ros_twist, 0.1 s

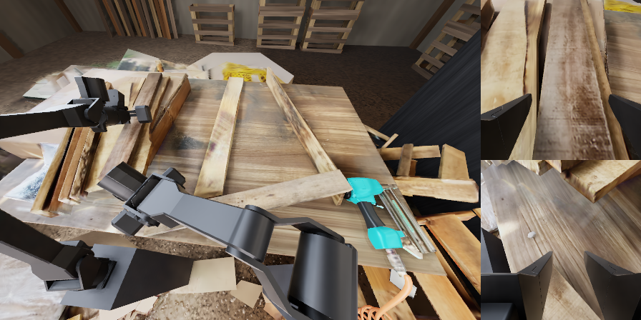R 200 200 97, 31 59 -74, 89 -47 0, 35. L 517 390 144, 78 16 -61, 21 -98 1, 86. Camera 49 -88 536, 58 5 -81, 9 -100 0

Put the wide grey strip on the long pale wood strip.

right_twist: {linear: {x: 0.077, y: -0.260, z: 0.090}, angular: {x: 0.05, y: -0.05, z: -0.43}}
right_gripper: {position: 0.035}
left_twist: {linear: {x: -0.006, y: -0.001, z: 0.019}, angular: {x: 0.00, y: 0.00, z: 0.00}}
left_gripper: {position: 0.045}
